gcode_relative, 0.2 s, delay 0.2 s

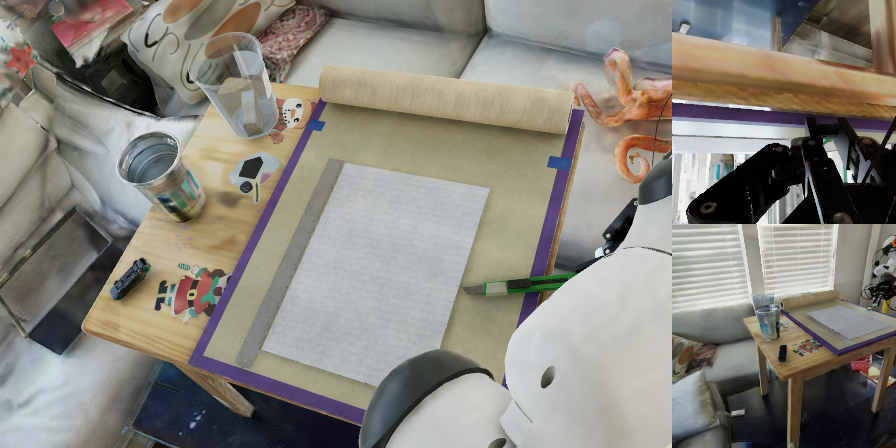R 504 -281 31, -12 81 -57, -99 -15 1, 18. Camera 151 -179 724, 51 26 -82, 13 -97 -22

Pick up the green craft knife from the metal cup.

G91 G1 X0.2 Y-0.3 Z-0.4 A0.0 B0.0 C0.0 S0.1
